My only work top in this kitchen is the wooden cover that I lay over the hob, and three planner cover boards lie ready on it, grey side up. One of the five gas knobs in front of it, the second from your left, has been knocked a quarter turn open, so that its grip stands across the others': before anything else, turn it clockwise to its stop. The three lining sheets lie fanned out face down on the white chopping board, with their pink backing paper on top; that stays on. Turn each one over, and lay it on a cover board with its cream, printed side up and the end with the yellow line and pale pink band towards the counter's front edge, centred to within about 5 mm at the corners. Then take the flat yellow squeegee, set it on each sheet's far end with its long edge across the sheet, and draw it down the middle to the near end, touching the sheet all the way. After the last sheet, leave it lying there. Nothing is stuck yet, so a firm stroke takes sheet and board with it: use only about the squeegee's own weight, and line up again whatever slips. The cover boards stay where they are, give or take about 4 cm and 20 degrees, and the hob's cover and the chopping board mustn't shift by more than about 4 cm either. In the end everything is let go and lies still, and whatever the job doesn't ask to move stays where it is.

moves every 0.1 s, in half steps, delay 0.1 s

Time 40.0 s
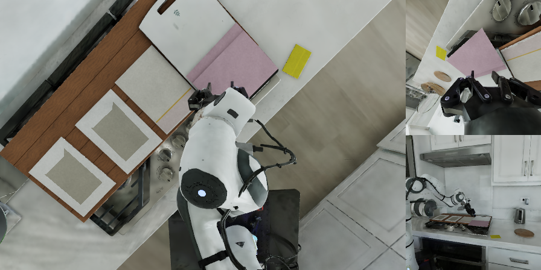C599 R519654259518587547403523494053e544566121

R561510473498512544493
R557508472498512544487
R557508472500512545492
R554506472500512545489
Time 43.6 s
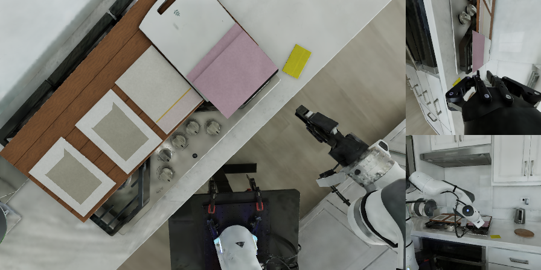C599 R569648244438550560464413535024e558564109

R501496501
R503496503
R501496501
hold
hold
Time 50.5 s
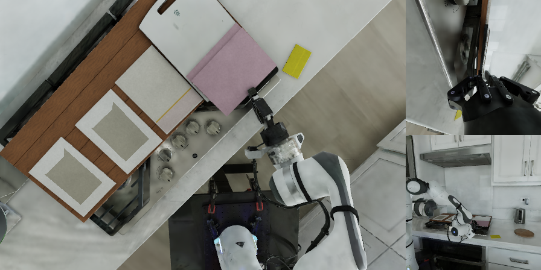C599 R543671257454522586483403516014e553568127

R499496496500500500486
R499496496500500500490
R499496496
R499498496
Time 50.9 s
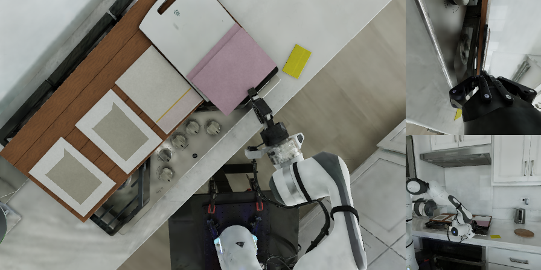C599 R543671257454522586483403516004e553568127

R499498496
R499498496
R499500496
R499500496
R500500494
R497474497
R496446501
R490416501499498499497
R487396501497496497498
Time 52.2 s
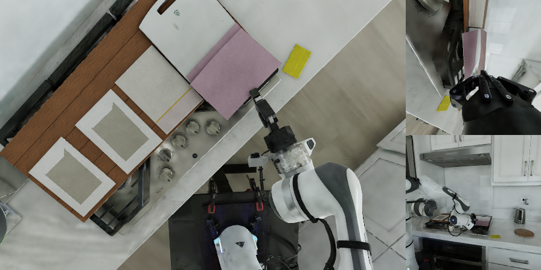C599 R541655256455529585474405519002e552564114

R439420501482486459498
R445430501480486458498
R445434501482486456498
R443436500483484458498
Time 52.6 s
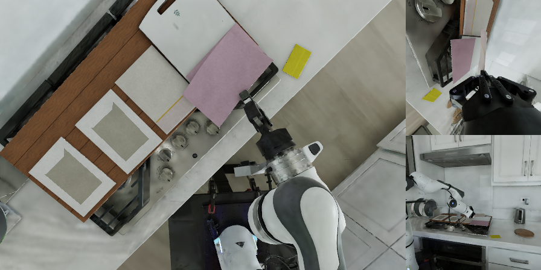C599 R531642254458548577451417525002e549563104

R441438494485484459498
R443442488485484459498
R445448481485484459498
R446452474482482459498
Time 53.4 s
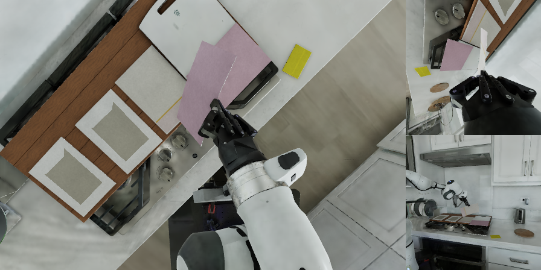C599 R512622248473572563414453517002e544563092

R442458479483478458498
R439460481483478458498
R462474490487486470498
R460478494489486472498
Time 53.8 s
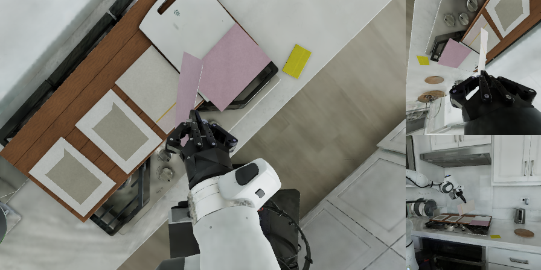C599 R501614243482580557404474506002e541563090

R456482496490484467498
R467490501490488473498
R455490503492486472498
R446492503494484466498
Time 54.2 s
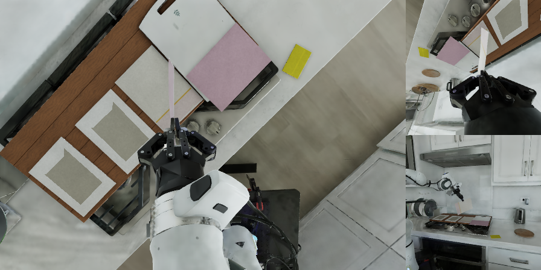C599 R491610239489583555401490495002e539563091

R434496504497480460498
R424498503499480459498
R425506504502480459498
R428510507504482459498
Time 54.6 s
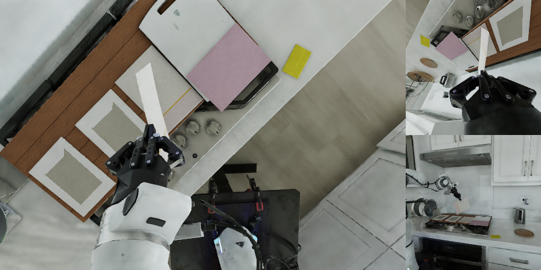C599 R479609236499583556402511482002e537563094

R432516508504482459498
R435520508506484458498
R438524505509486458498
R438526505509486458498
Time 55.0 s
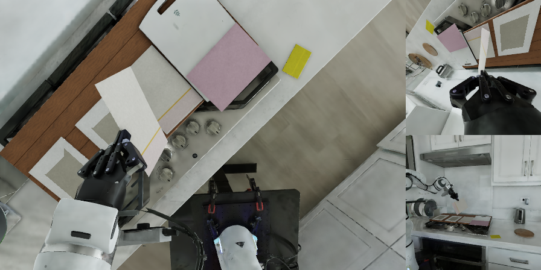C599 R466612233510578561411534470002e535563099

R439530501509488458498
R441530500510490459498
R442534496511490458498
R442538493511492458498
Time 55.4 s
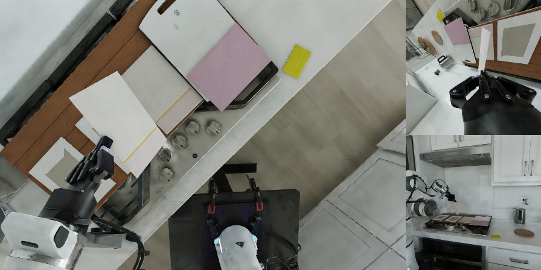C599 R456617229521570568426557465002e534564106

R441544488511492458498
R439548487510494459498
R456538498507498470499
R459544498507500473498
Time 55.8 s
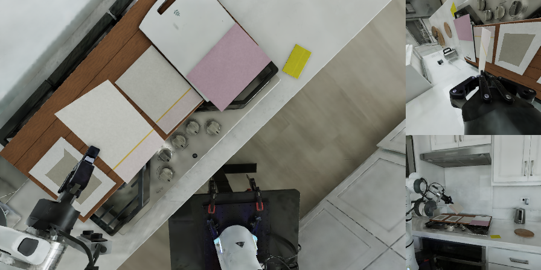C599 R446624222531559575445575464002e531566116

R466544500509502475498
R466546497509502475499
R470548498507502482499
R479542507506504486498
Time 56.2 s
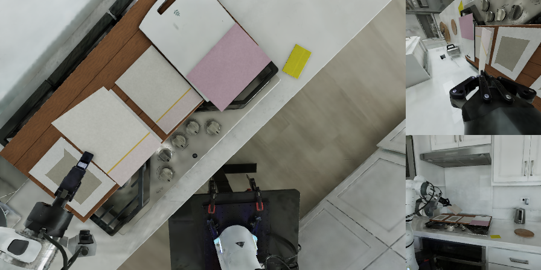C599 R440631218535551578458584464002e527570124

R489534514506506489499
R493526518506508492499
R494522517506508494498
R494518517507508496498
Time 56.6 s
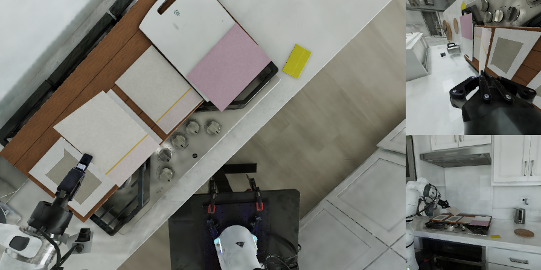C599 R438637216537548579465586464002e524572128

R496516518507508496498
R497514517507508496499
R497516517507508496499
R499512518506508497498
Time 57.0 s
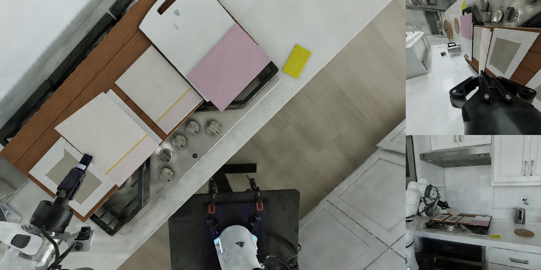C599 R437639215538547580467587464002e522573129

R500508520506508497498
R501502521506508500498
R503498523506508500498
R503498523506508500498
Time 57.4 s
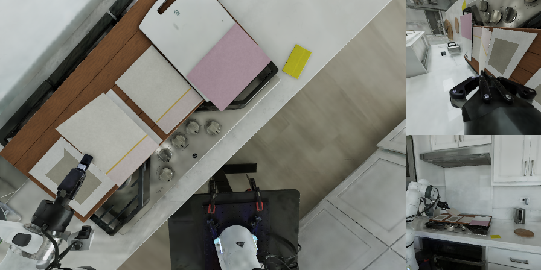C599 R436641214538546580468588464002e522574130

R503498523506508500498
R500502520504508501498
R499504513
R497504506
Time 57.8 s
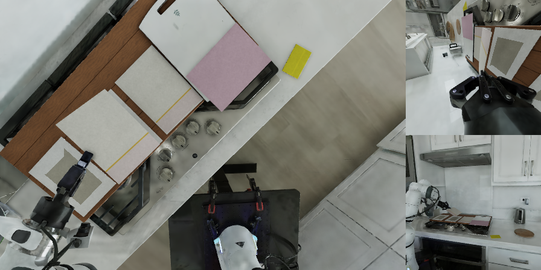C599 R437640217540544580468589467002e521575131

hold
hold
R501494499
R501496499
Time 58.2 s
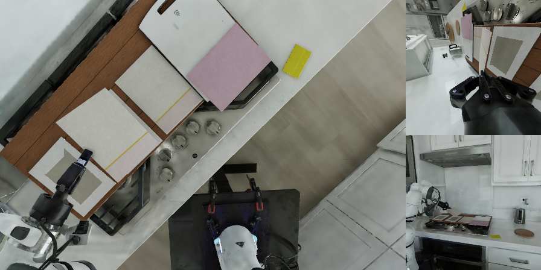C599 R436641217541545579466588468002e519576133

R504496499
R504498499
R504498499
R504498499
R504498499
R504498499
R503522497501498499498
R501542496
R500556494503496500498
R496560496
R492558497501494501498
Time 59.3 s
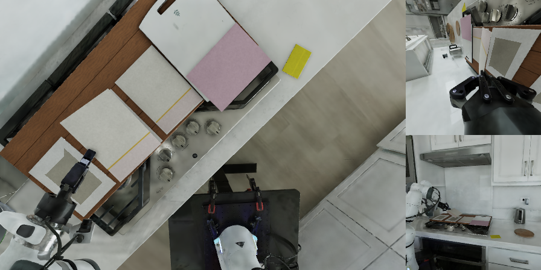C599 R437644217542544580467589468002e519576133

R489552500500494503498
R489538500500494503499
R487532501
R487530501
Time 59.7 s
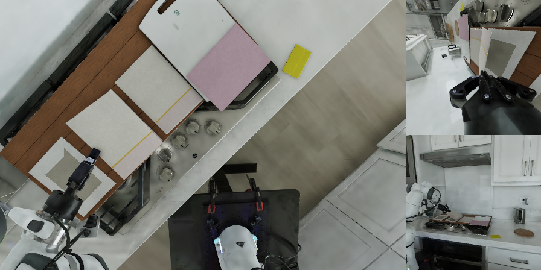C599 R437650216542543580468589469002e518577134

R487532501
R487536501
R487538501
R487532501
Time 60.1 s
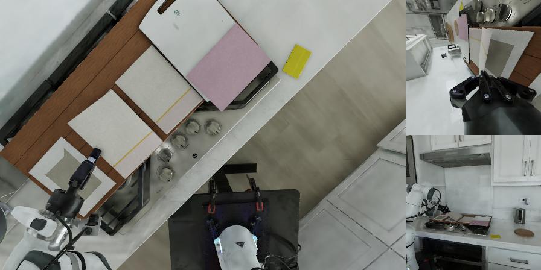C599 R437652216541542581468590469002e518578135

R487526501
R489520503
R489518503
R492514503
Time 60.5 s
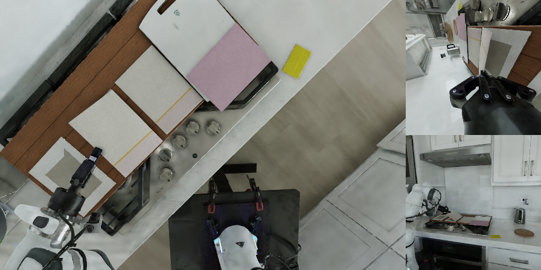C599 R437654216541543581468589469002e517579135

R494510500
R497504500
hold
hold
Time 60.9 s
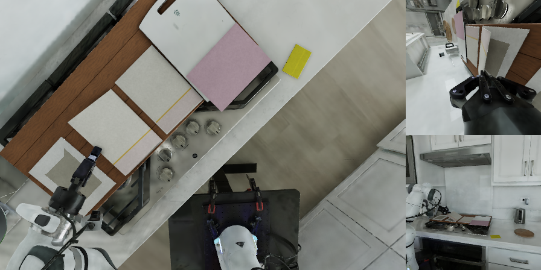C599 R436656216539543581467589468002e517579136

hold
hold
R500498500500500500540
R500498500500500500540
R500498500500500500540
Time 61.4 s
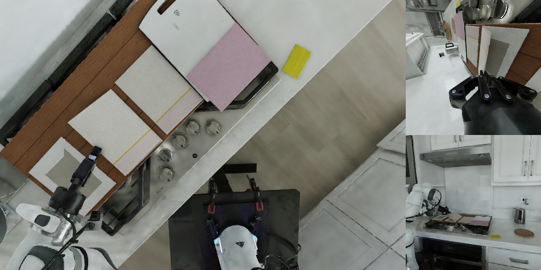C599 R436656216539543581467589468010e517579136

R500498500500500500540
R500498500500500500540
R500498500500500500540
R500498500500500500540
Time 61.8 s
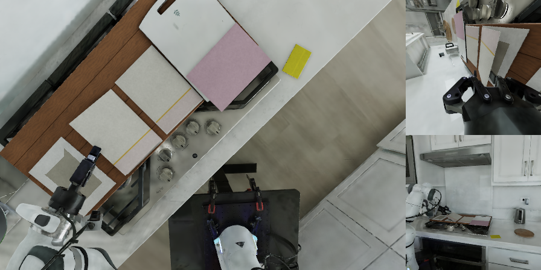C599 R436656216539543581467589468040e517579136

R500498500500500500539
R500498500500500500530
R500498500500500500522
R500498500500500500513
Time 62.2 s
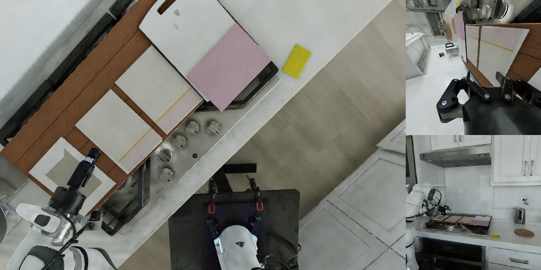C599 R436656216539543581467589468078e517579136

R500498500500500500505
hold
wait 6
R494478489
R489454477
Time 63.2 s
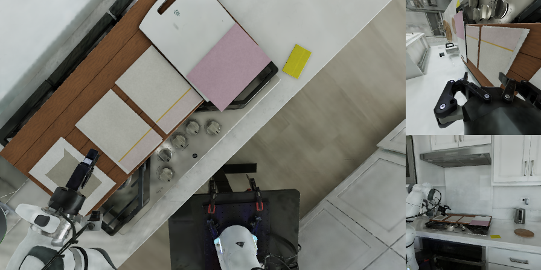C599 R436656216539543581467589468087e517578135

R506440494494504508500
R528436514490508516500
R552458541484510524500
R568482560482512530500
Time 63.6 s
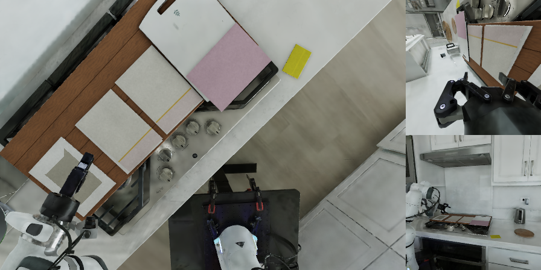C599 R436648217538546581461587469087e520576132

R565502554482510527500
R569518547480512528500
R571524540479512530500
R564522527483510525500
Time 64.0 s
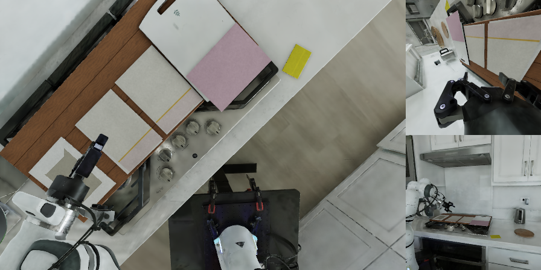C599 R443646227534556575447578466087e526572130

R569520527483512528500
R575522527483514531500
R564518519486512525500
R573516520484514527489
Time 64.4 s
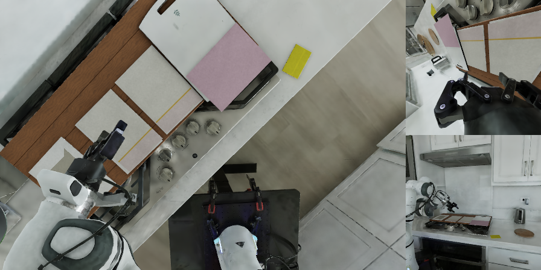C599 R452648234528568568433565464087e532570128

R578520519482516530489
R566518513484514524492
R576516514484514524493
R581518513483516528493
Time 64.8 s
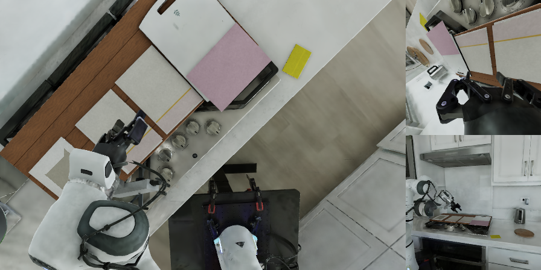C599 R462650239522576561420550466076e536568124

R568516506484512524500
R578514507484514524493
R582514506483516525493
R574514500486514523495
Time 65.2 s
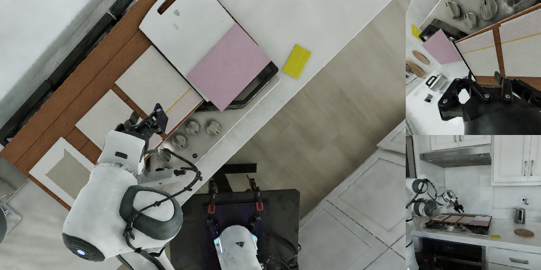C599 R473651244513583553410533471065e539566121

R581514502486516523493
R585516500484516524492
R579516497486516523495
R585514500487516524491
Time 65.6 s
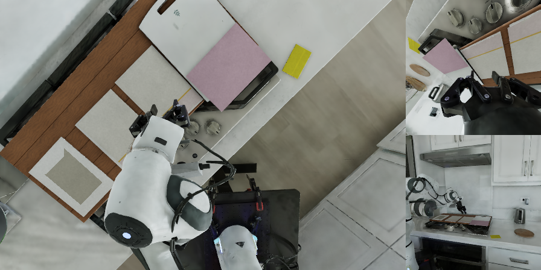C599 R485651247506588547404518478054e540565117

R589516499487518524491
R585516497489516523494
R588516497490516524492
R588518497491518525492
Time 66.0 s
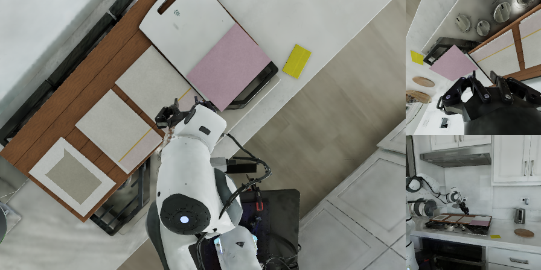C599 R498651249498590543401504488045e542564115

R585518497491518525492
R586518499493518527491
R586518499493518530492
R576518497494516525495
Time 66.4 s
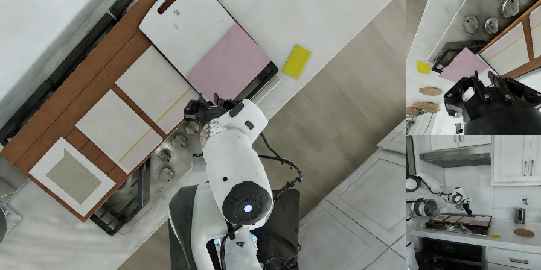C599 R512651252489590541401489499032e543564113

R578516499494516528495
R576516500496518533495
R559516497497514528500
R562516497497514531500
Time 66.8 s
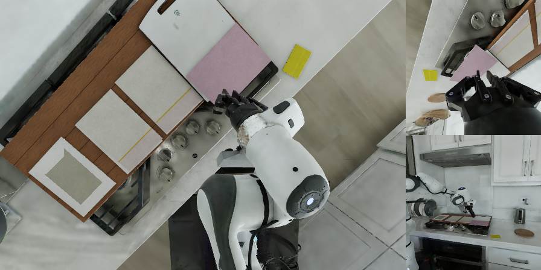C599 R525651254480588543404473510024e545564113

R564514496498516535500
R569512496500518542500
R574510492498518547500
R569508488498516549500
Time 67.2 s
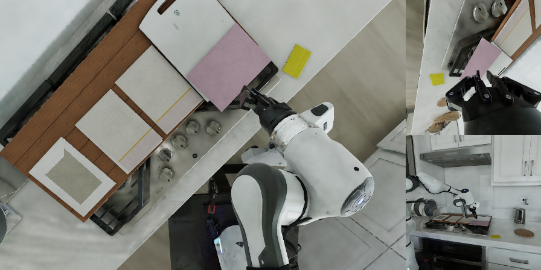C599 R536650256471583547411458519024e547564113

R562506483497514551500
R555502482498512552500
R552498479498510552500
R545496478500508551500
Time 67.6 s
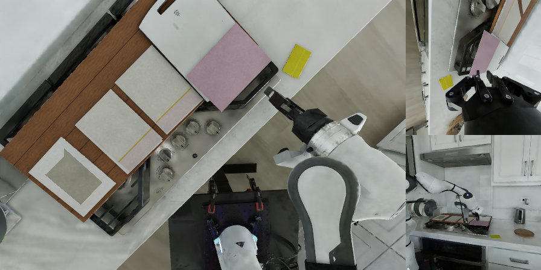C599 R552649255456573553429436529024e551564113

R537498477500506545500
R527500482500504540500
R506506486500500528500
R500510489500498525500
